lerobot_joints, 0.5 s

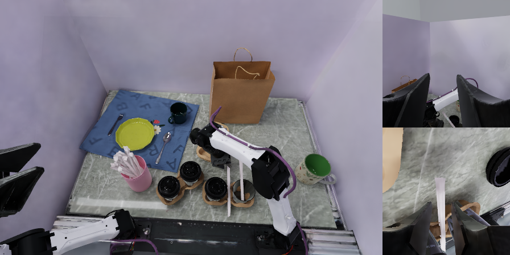R joints 46 124 102 -81 26 48, 272 -95 76, 18 -45 -88, -3 -89 45, 30. L joints -59 40 120 -45 0 -1, 4 287 648, 41 -70 58, -86 -50 0, 41. Camera -120 39 935, 56 3 -83, 5 -100 0
{"right_j1.pos": 46.0, "right_j2.pos": 124.0, "right_j3.pos": 102.3, "right_j4.pos": -81.4, "right_j5.pos": 25.7, "right_j6.pos": 48.3, "right_grip.pos": 34, "left_j1.pos": -59.2, "left_j2.pos": 39.8, "left_j3.pos": 119.7, "left_j4.pos": -44.8, "left_j5.pos": 0.3, "left_j6.pos": -0.9, "left_grip.pos": 47}

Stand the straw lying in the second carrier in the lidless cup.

{"right_j1.pos": 44.7, "right_j2.pos": 123.5, "right_j3.pos": 97.0, "right_j4.pos": -74.3, "right_j5.pos": 26.2, "right_j6.pos": 46.4, "right_grip.pos": 35, "left_j1.pos": -59.2, "left_j2.pos": 39.8, "left_j3.pos": 119.7, "left_j4.pos": -44.8, "left_j5.pos": 0.3, "left_j6.pos": -0.9, "left_grip.pos": 46}
